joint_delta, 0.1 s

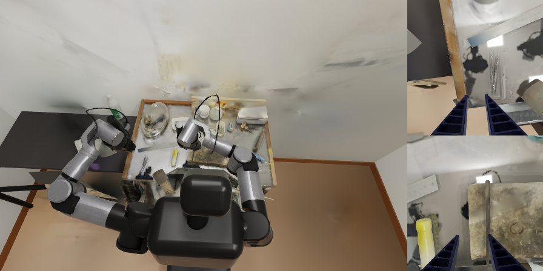R joints -97 -17 62 -64 -72 89 -16, 450 68 72, 26 4 -97, -9 -99 -7, 39. L joints -43 95 -19 -104 94 89 68, 378 386 157, 24 -2 -97, -9 -100 0, 25. Camera -116 -13 1169, 52 1 -86, 5 -100 2

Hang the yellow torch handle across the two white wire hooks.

R515472532323569437637502 L500500500500500500500499
